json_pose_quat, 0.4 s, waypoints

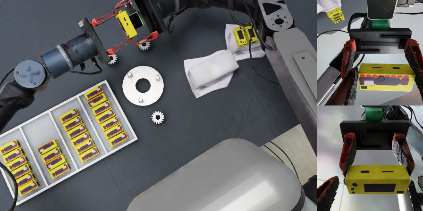R 509 -106 300, -17 89 43, -89 5 -46, 85. L 514 -84 296, 5 -98 -20, 89 -5 45, 60. Camera 217 8 919, 15 -10 -98, -55 -84 0
{"right": {"position": [0.509, -0.106, 0.300], "rotation": [0.689, -0.488, 0.223, 0.487], "gripper": 0.085}, "left": {"position": [0.514, -0.084, 0.296], "rotation": [0.547, 0.653, 0.418, -0.315], "gripper": 0.060}}

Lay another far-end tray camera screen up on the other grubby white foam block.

{"right": {"position": [0.510, -0.106, 0.302], "rotation": [0.691, -0.489, 0.220, 0.485], "gripper": 0.047}, "left": {"gripper": 0.047}}
